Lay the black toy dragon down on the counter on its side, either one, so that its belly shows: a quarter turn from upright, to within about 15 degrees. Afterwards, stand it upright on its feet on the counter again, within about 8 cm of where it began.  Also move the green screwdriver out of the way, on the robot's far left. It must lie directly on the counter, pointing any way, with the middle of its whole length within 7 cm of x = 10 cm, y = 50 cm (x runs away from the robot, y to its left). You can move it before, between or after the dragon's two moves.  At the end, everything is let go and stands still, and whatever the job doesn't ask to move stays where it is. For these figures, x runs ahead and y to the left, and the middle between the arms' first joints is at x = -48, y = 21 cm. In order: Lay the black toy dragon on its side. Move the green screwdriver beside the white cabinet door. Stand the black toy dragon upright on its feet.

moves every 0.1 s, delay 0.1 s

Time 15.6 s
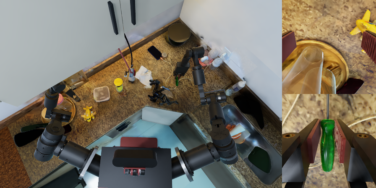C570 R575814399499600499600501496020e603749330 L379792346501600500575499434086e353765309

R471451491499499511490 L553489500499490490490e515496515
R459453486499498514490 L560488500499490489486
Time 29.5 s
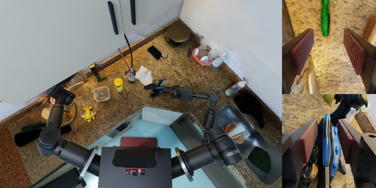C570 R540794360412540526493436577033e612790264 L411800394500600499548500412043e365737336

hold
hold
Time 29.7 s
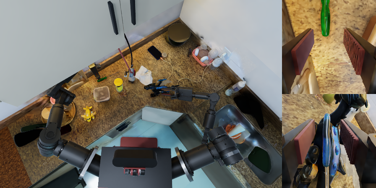C570 R540794360412540526493436577036e612790264 L411800394500600499548500412043e365737336

hold
R512495496500500500509
R524489493499500500509
R539484491500500499521
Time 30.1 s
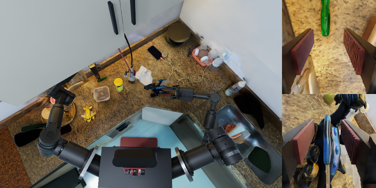C570 R542793359412539525494436577040e614789263 L411800394500600499548500412043e365737336

R547480488500500499516
R540484490500500500518
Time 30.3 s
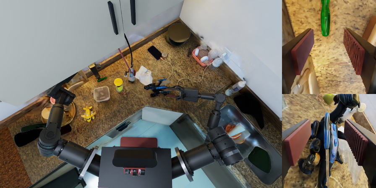C570 R550789357412539525494437577051e618788263 L411800394500600499548500412043e365737336

R530488493501500500510
R515494496500500500506
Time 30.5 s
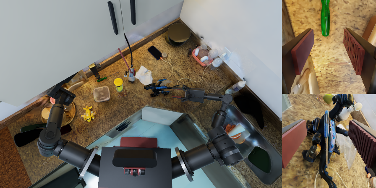C570 R559785354412539525494436577063e623787263 L411800394500600499548500412043e365737336

R505499499
hold
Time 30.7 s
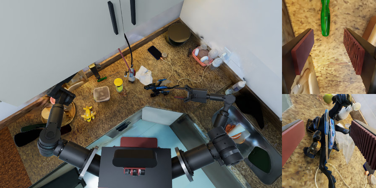C570 R560784354412539526494436577064e624787263 L411800394500600499548500412043e365737336

hold
hold
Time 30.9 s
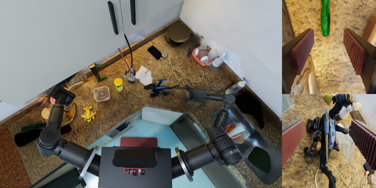C570 R560784354412539526494436577064e624787263 L411800394500600499548500412043e365737336

hold
hold
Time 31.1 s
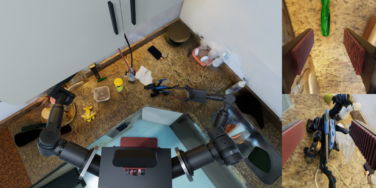C570 R560784354412539526494436577064e624787263 L411800394500600499548500412043e365737336

hold
hold
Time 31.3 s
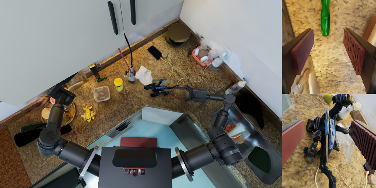C570 R560784354412539526494436577064e624787263 L411800394500600499548500412043e365737336

hold
hold
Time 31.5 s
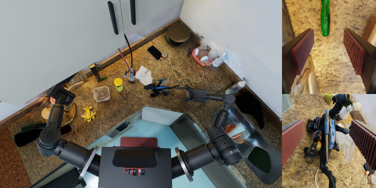C570 R560784354412539526494436577064e624787263 L411800394500600499548500412043e365737336

hold
hold
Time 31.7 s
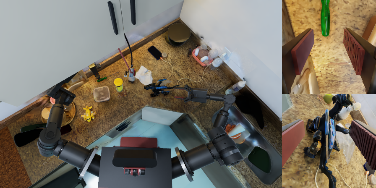C570 R560784354412539526494436577064e624787263 L411800394500600499548500412043e365737336

hold
hold
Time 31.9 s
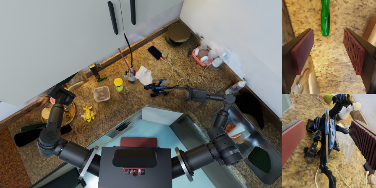C570 R560784354412539526494436577064e624787263 L411800394500600499548500412043e365737336

done
